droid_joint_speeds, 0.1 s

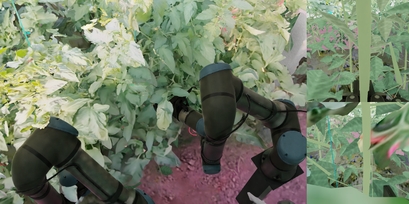R joints -27 -138 -135 66 47 20, 518 -71 679, 92 25 -31, 26 -97 0, 55. L joints -60 -137 -138 72 52 17, 592 372 693, 94 -20 -29, -22 -98 -4, 11. Camera -238 353 2193, 43 -23 -88, -47 -88 0

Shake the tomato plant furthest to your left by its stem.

[0.00, 0.00, 0.00, 0.00, 0.00, 0.00, 0.38, -0.26, -0.05, 0.61, -0.51, 0.24, -0.12, 1.00]
